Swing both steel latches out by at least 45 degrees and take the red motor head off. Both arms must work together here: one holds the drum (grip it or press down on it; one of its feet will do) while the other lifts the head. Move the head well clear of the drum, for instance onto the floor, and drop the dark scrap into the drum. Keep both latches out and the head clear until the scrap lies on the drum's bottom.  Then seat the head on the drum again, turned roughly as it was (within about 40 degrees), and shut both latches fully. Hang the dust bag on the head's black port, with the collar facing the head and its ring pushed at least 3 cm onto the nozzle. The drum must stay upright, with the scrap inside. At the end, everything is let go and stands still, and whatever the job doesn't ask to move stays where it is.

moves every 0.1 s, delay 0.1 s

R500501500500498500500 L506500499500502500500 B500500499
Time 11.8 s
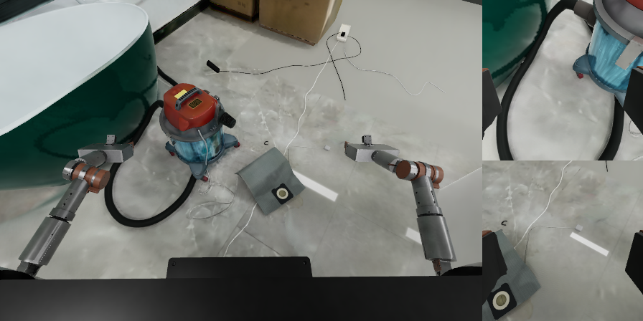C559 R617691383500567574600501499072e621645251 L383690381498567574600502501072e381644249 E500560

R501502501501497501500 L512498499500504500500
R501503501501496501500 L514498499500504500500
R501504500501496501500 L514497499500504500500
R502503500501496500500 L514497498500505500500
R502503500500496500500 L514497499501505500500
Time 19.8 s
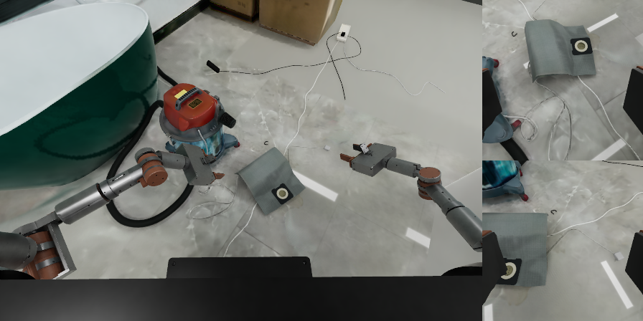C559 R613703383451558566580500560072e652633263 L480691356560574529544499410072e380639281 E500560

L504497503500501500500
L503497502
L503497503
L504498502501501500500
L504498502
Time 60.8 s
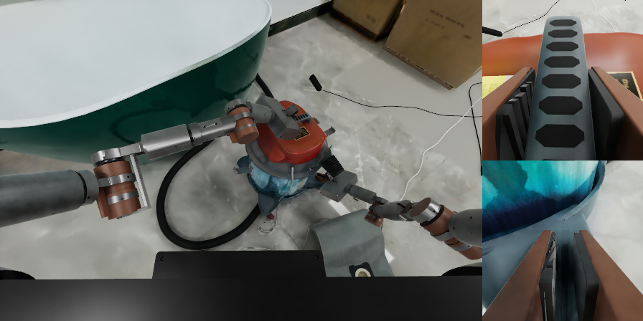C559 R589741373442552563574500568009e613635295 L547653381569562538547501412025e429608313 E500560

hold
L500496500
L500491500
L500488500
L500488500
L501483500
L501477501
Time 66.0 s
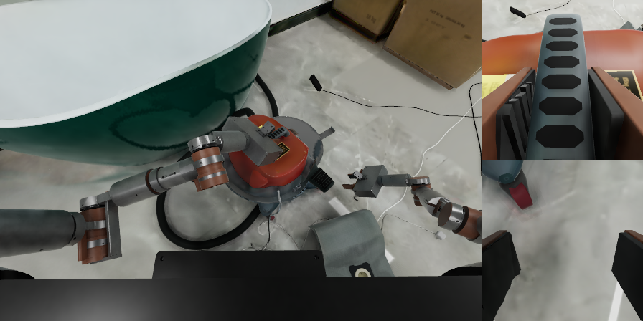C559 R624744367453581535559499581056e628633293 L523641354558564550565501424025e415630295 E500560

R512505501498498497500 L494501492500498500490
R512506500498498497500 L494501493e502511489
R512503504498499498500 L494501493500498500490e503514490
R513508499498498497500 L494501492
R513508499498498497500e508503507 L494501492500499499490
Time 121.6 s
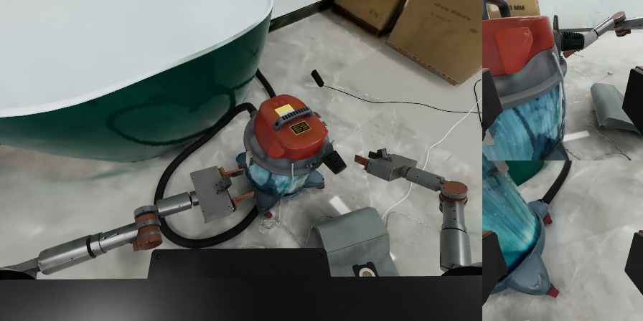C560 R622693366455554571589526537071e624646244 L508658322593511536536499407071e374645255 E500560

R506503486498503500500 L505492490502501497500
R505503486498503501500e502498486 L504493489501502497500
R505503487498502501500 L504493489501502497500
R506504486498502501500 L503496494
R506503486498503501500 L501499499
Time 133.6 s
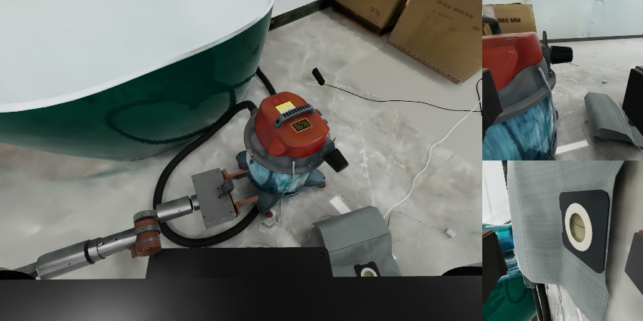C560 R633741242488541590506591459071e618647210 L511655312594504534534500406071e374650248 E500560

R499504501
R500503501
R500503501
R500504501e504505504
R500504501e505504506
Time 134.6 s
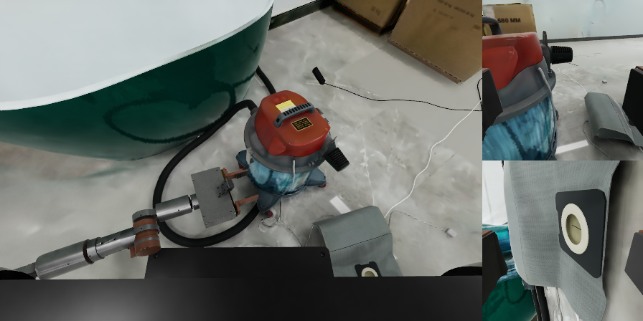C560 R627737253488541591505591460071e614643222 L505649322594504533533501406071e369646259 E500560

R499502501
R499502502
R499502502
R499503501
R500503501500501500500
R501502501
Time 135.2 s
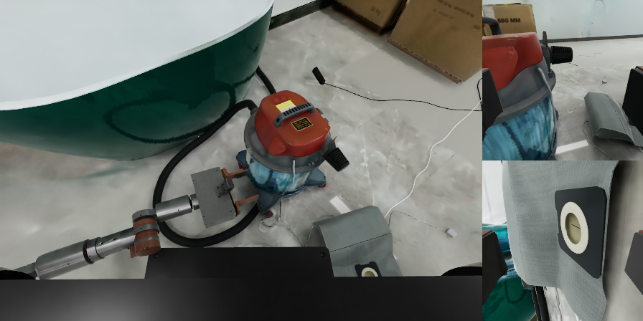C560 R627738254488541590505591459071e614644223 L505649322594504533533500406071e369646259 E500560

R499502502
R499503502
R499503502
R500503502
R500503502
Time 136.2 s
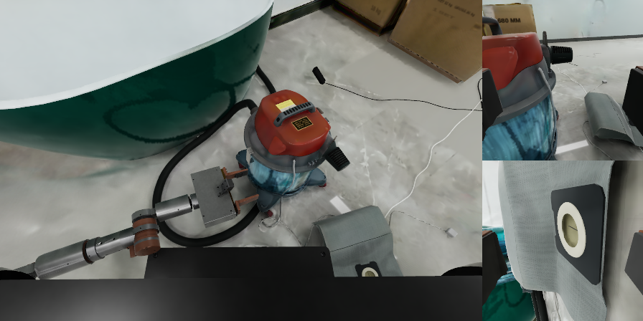C560 R626739256489541591505591459072e615644225 L505649322594504533533500406071e369646259 E500560

R499502502
hold
R500502501500501500500
R499503501
R499503502
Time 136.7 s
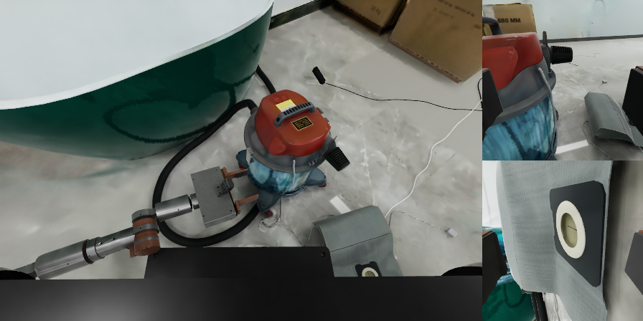C560 R625740256490541591505591459072e615644225 L505649322594504533533500406071e369646259 E500560

R500503501
R500503500
R500503500
R500503500
R500503499
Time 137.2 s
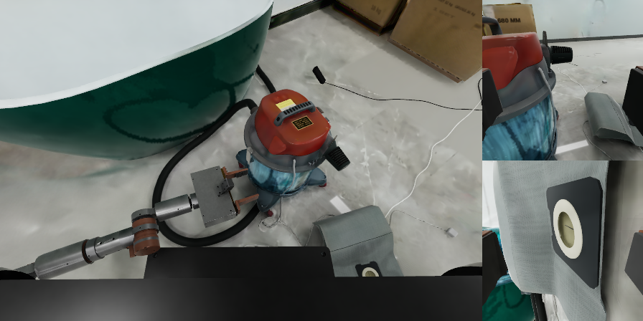C560 R630738251490541591504591459072e620642219 L511646316594504533533501406071e374643252 E500560

R500503500
R500502500
R500502500
R500503500
R500503500
R500503500
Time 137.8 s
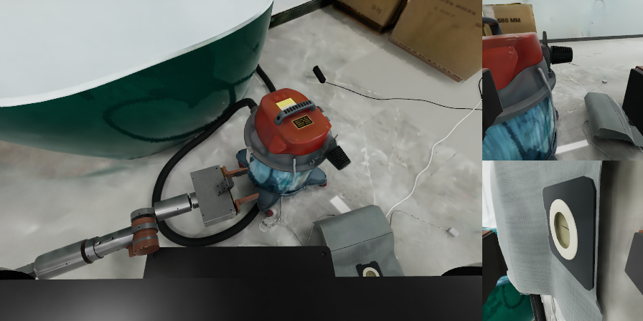C560 R630738251490541591504591459072e620642219 L511644316594504533533500406071e374643252 E500560

hold
hold
hold
hold
hold
R500502500
R500502500
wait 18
R500502500
R500503500
R500503500
R500500500
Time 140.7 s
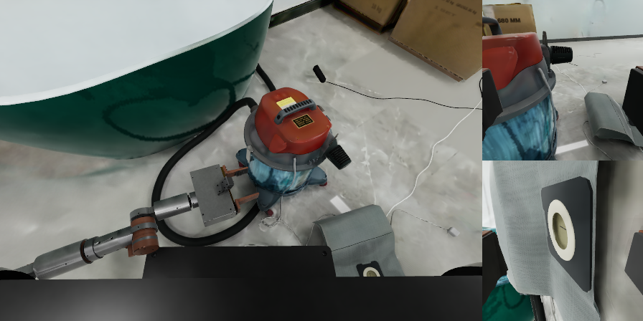C560 R628739250489541591505591460071e619644219 L508645315594504534534501406071e372645250 E500560

hold
R500500500
R499499500
hold
hold
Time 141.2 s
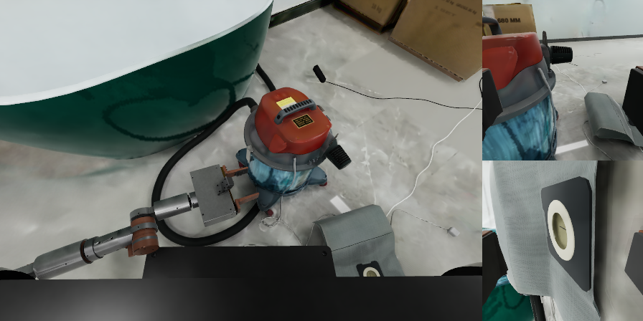C560 R628739250490541591505591460071e619644219 L508645315594504534534500406071e372645250 E500560

hold
Re495500496
Re492499494
R497500500
R501500500
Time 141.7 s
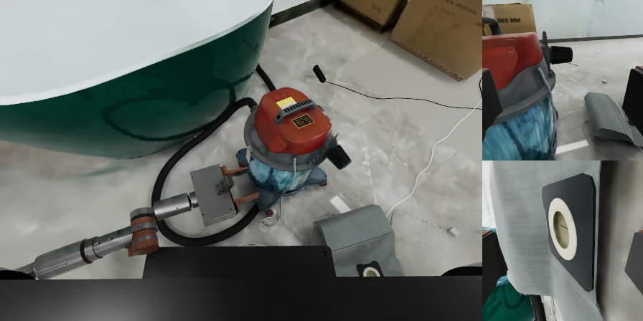C560 R628739250489541591504591459071e619644220 L508645315594504534534500406071e372645250 E500560

R502501500e498499495
Re497499494
hold
hold
hold
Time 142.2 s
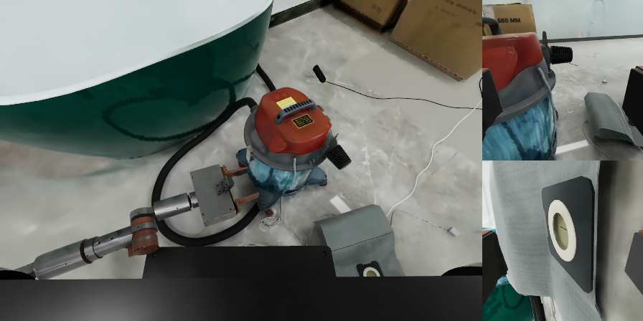C560 R628739251490541591505591459071e619644221 L508645315594504534534500406071e372645250 E500560

hold
hold
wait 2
R499500503e508502510
R498499507e510503516
R499499512
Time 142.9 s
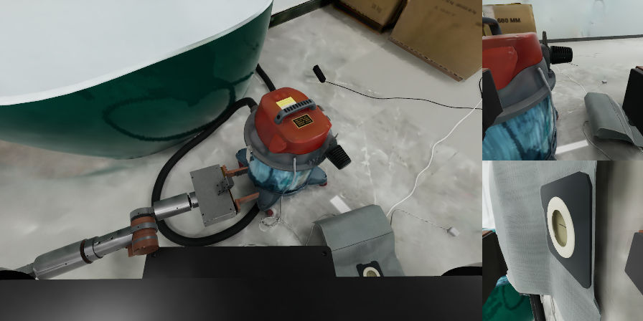C560 R628739251490541591504591459071e620644222 L508645315594504534534500406071e372645250 E500560

R496500514
R497501515
R497501515
R498498513
R498495512
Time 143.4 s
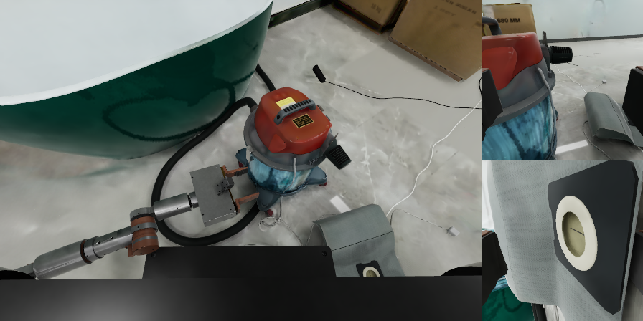C560 R626738257490541591504591459071e624645233 L508645315594504534534500406071e372645250 E500560

R499491511
R499488511
R499487510
R499487510
R499488510
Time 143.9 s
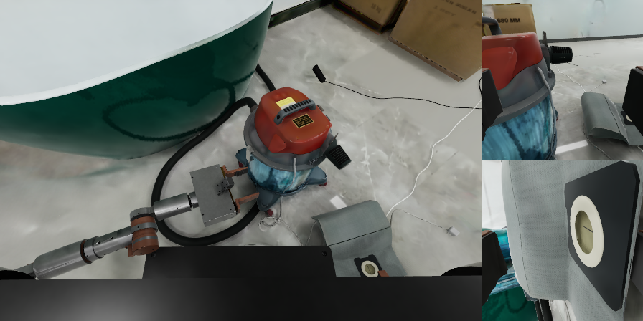C560 R625732262490541591504591459071e630645245 L508645315594504534534500406071e372645250 E500560

R499488510
R500496504500500501486
R501505500500500501486
R500505499501500500495
R500504498500501500485
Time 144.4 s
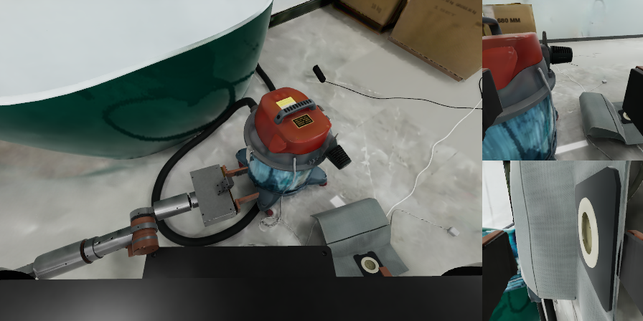C560 R625730265489540591505591460059e632644250 L508645315594504534534500406071e372645250 E500560

R500505497500501500485
R500505498500500500494
R500505498500500500484
R500505498500500500485
R500505498500500500494
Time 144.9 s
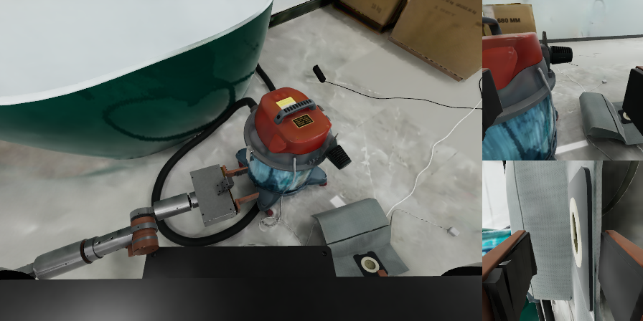C560 R625732264490540591504591460036e631644247 L508645315594504534534500406071e372645250 E500560

R500504498
R500502499
R500502499500500500485
R500503499500500500485
R500504499500500500494
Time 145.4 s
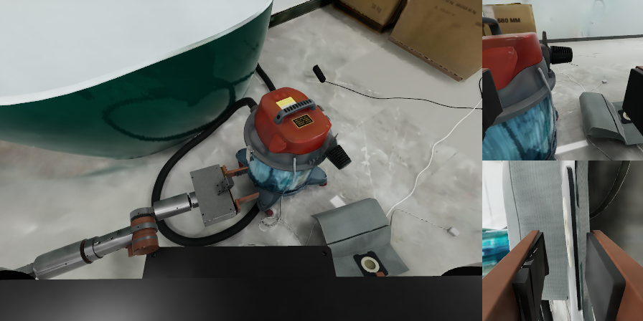C560 R625733263490540591505591460019e630645245 L508645315594504534534500406071e372645250 E500560

R500504499
R500503498
R500502498
R500503499500500500491
R500503499500500500491
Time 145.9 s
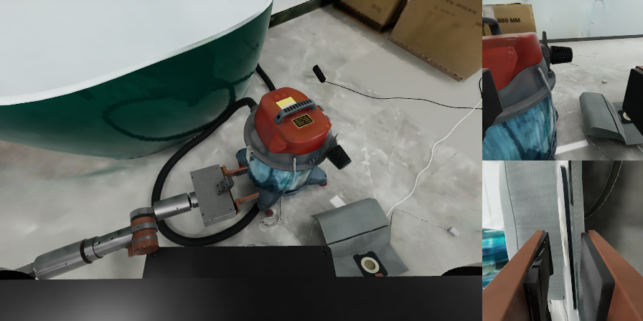C560 R626735262490541591505591460013e629645243 L508645315594504534534500406071e372645250 E500560

R500503499
R500503499
R500503499
R500502499500500500494
R500501499500500500494
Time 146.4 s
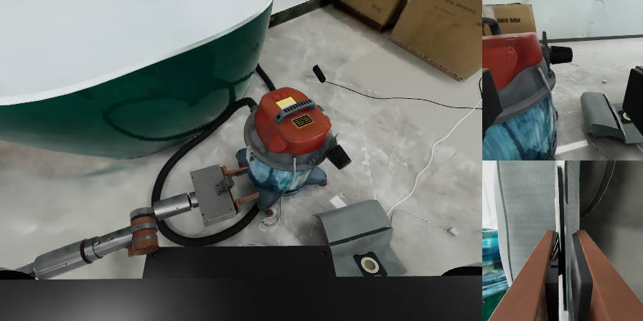C560 R626736262490540591505591460005e628645241 L508645315594504534534500406071e372645250 E500560

hold
hold
hold
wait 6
R499487503496499499497
R498473505491497498497
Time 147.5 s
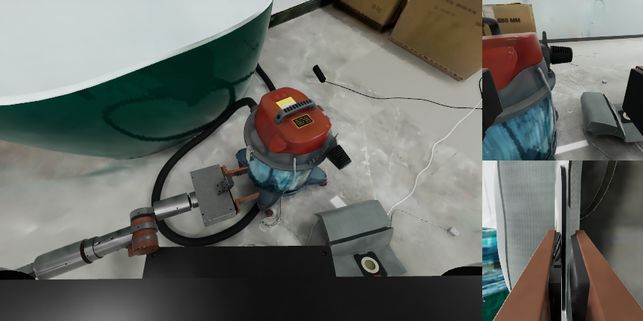C560 R625735261490541590505591459004e629644243 L508645315594504534534500406071e372645250 E500560

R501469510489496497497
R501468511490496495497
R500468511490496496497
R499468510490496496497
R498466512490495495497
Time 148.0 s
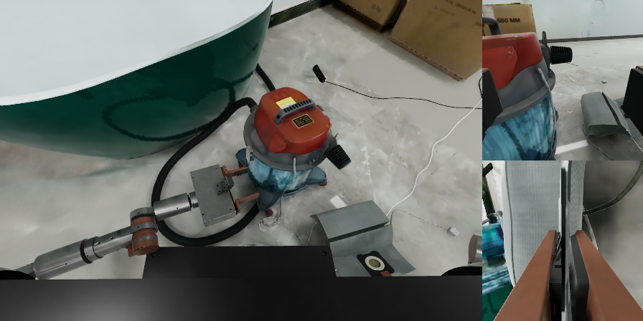C560 R624719264487559580512580442004e641636271 L508645315594504534534500406071e372645250 E500560

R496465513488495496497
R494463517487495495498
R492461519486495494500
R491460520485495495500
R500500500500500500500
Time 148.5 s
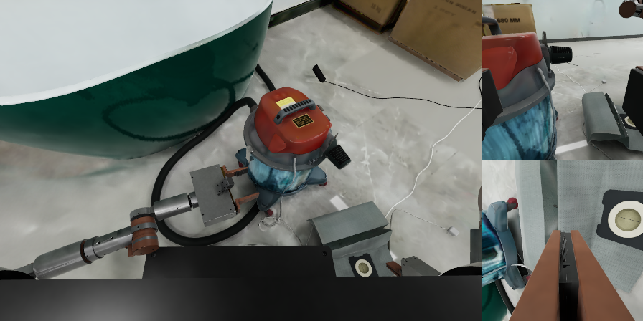C560 R620700270487578561524562425000e645622295 L508645315594504534534500406071e372645250 E500560

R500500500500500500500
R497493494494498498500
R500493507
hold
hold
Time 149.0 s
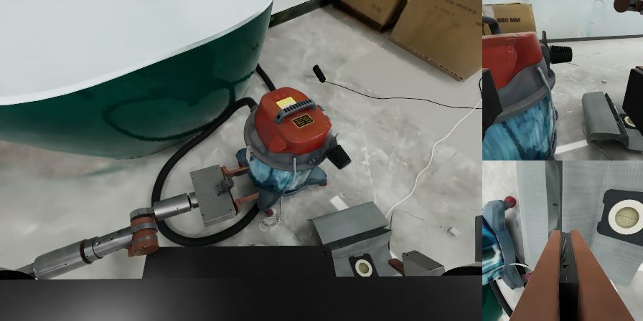C560 R620697271488580558524559423000e646618299 L508645314594504534534500406071e372645250 E500560

R501505497502499500540
R501510494505500501540
R501512491506501501540
R501512490505501501533
R501512491505501501520
R501510493504501501500
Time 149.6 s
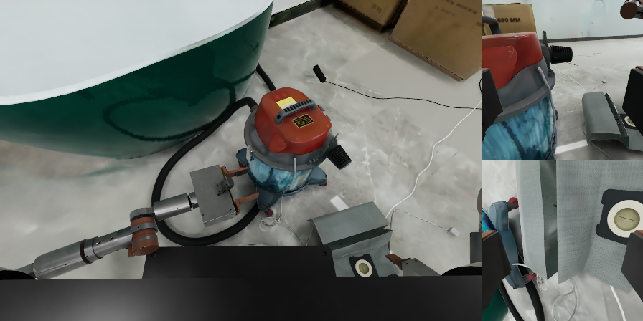C560 R621702268487575565522566428069e645624292 L508645314594504534534500406071e372645250 E500560

R501510493504501501500
R501511493505501501500
R501512491505501501500
R501512491505501501500
R501512491506502501500
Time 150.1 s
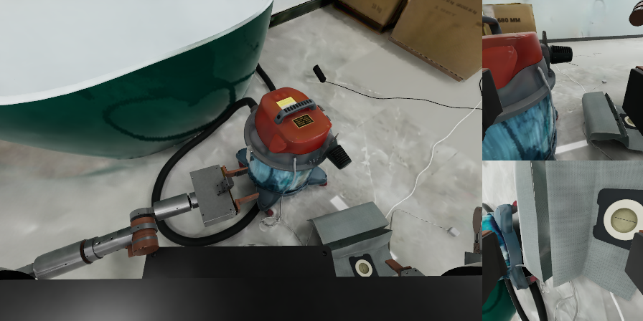C560 R622708264487568572518573434072e643631282 L508645314594504534534500406071e372645250 E500560

R501509493505501500500
R501509492504501500500
R501511493505501501500
R501512491505501501500
R501511491505501501500
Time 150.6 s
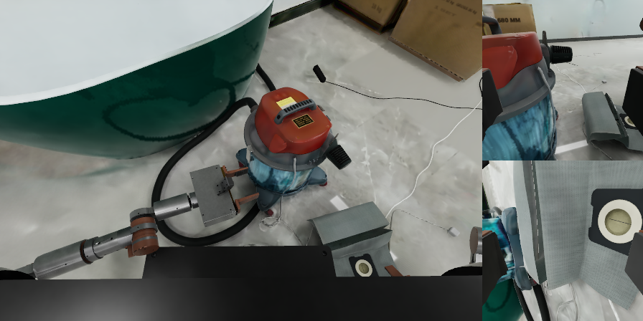C560 R622713261488561578514579441072e641636272 L508645315594504534534500406071e372645250 E500560

R501511491506501501500
R501509493504501501500
R501509493504501501500
R501511493506502500500
R501512491506502500500
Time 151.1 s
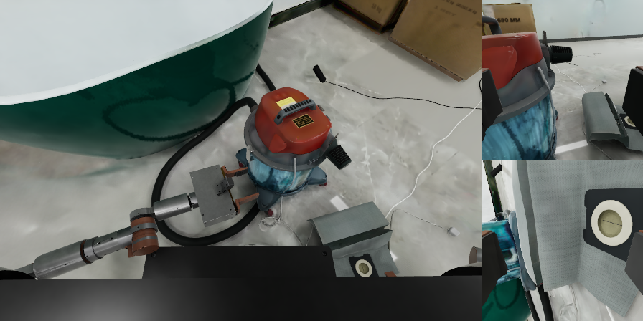C560 R623718258488552584510585448072e638640261 L508645315594504534534500406071e372645250 E500560

R500512491505501501500
R501511491505501501500
R501508493504501501500
R500508495503501500500
R500509497
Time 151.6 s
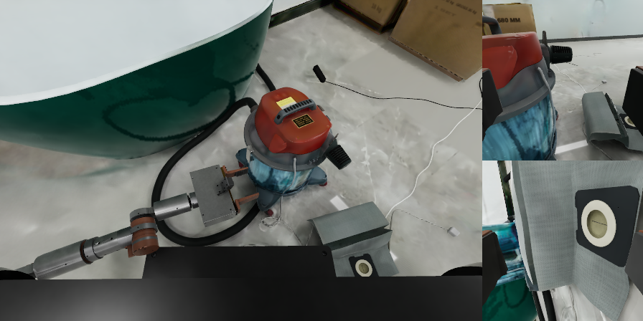C560 R624724254489545589506590456072e634643248 L508645315594504534534500406071e372645250 E500560

R500509497502500500500
R500508499503500500500
R500507498
R500506498502501500500
R500506499
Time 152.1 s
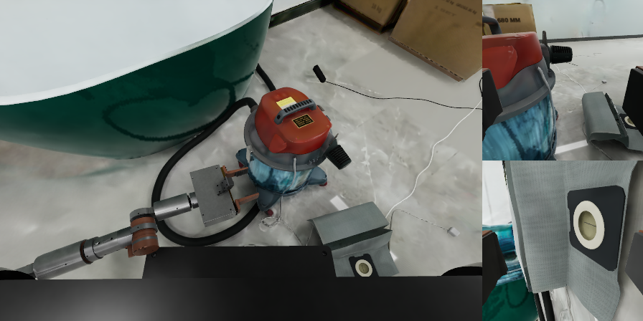C560 R624728254490541591505591459072e631644242 L508645315594504534534500406071e372645250 E500560

R499504499
R500503500
R500504501
R500504502
R499503502
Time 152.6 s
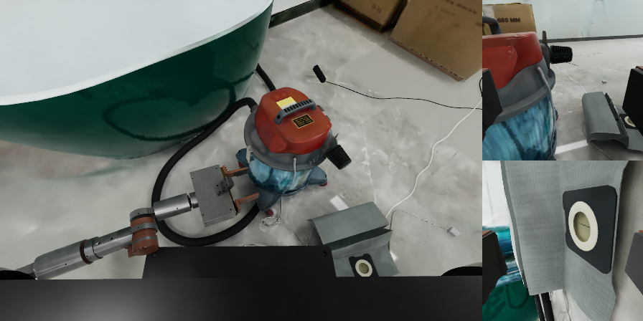C560 R624730254490540591505592460072e629645239 L508645315594504534534500406071e372645250 E500560

R499503501
R500503501
R500503501
R500503501
R499502501
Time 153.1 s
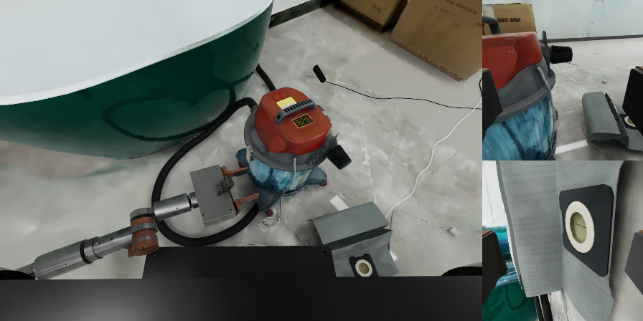C560 R623732254490540591505592460072e628645238 L508645315594504534534500406071e372645250 E500560

R499502501
R500503502
R500503502
R500503501
R500503501
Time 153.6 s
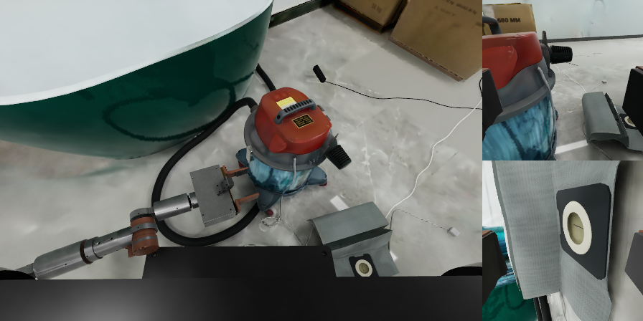C560 R623733255490540591505592460072e627645237 L508645315594504534534500406071e372645250 E500560

R499502501
hold
hold
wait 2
R500502501
R500503501
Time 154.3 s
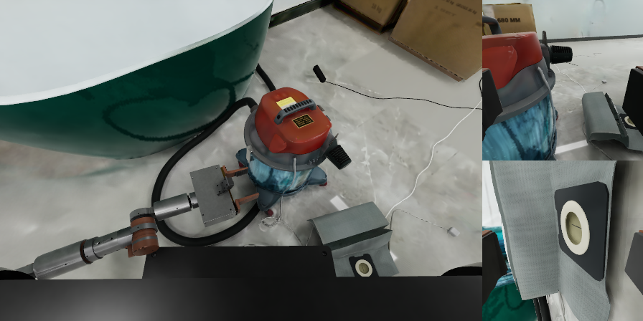C560 R623734255490540591505592460072e626645236 L508645315594504534534500406071e372645250 E500560

R500502501
R500502501
R501502501
R500503501
R500503501
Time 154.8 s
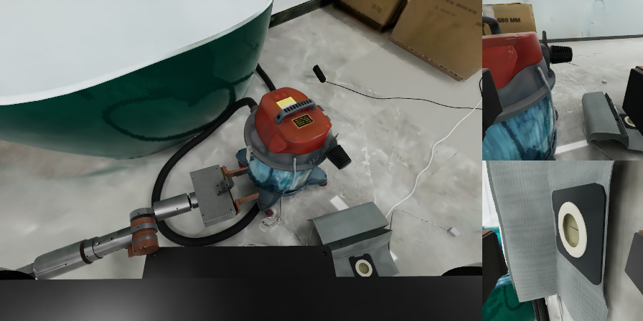C560 R623735256490540591505592460072e625645235 L508645315594504534534500406071e372645250 E500560

R500502501
R500502501
R500503502
R500503502
R500502501
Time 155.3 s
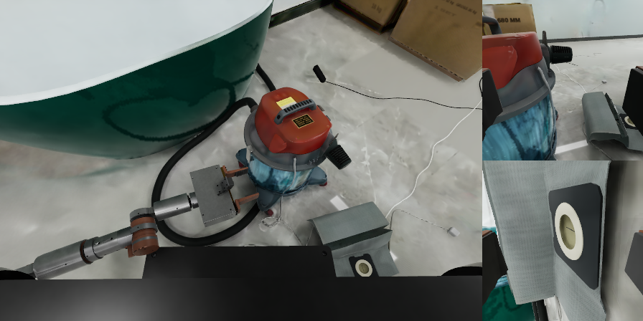C560 R623737257490540591505592460072e624645234 L508645315594504534534500406071e372645250 E500560

R500502501
R500502501
hold
R500502500
R500502500
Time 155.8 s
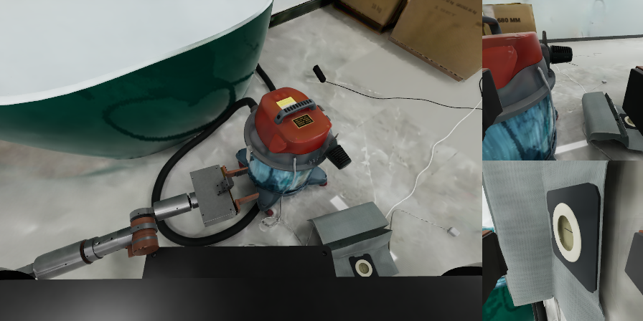C560 R623738257490540591505592460072e623646234 L508645315594504534534500406071e372645250 E500560

R500502500
hold
R500501500
R500502499
hold
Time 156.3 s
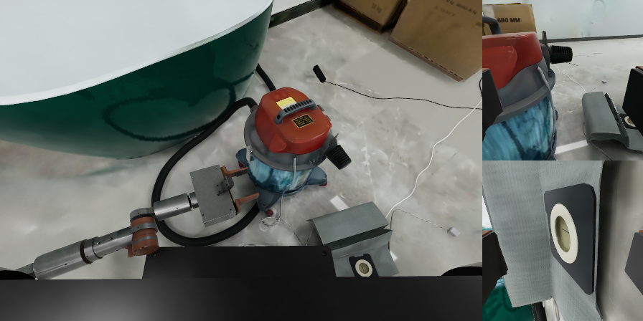C560 R623738257490540591505592460072e622646232 L508645315594504534534500406071e372645250 E500560

hold
hold
hold
R499500504
R499499506
R498499510
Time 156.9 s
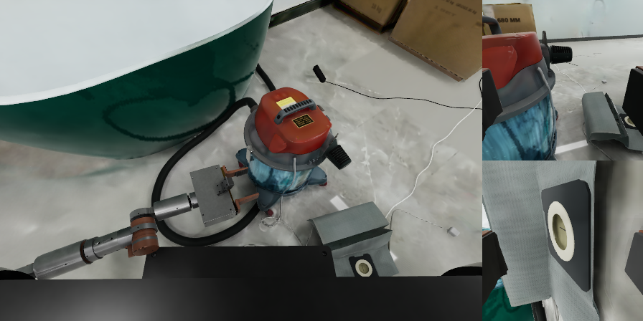C560 R623739257491541591504591460072e622646233 L508645315594504534534500406071e372645250 E500560

R498500513
R497501514
R497501513
R498498512
R498496512
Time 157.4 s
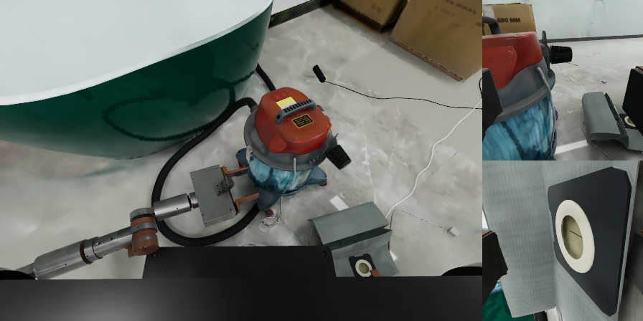C560 R621738263491541591504591460072e624646240 L508645315594504534534500406071e372645250 E500560

R498493510
R498489509
R499487508
R499487508
R499488508
